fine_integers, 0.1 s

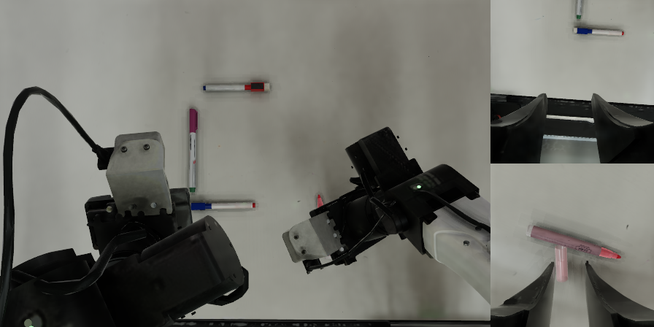R 196 -157 30, -18 44 -88, 90 44 3, 28. L 166 86 219, 47 5 -88, 10 -99 0, 44. Camera 163 -14 736, 18 0 -98, 1 -100 0
19613,-15733,3001,-14340,-23081,-3997,2809,16575,8620,21931,-30203,-1589,-7580,4412

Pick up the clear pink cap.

18833,-16338,1584,-14374,-22972,-3610,2802,16567,8647,21935,-30204,-1590,-7579,4418
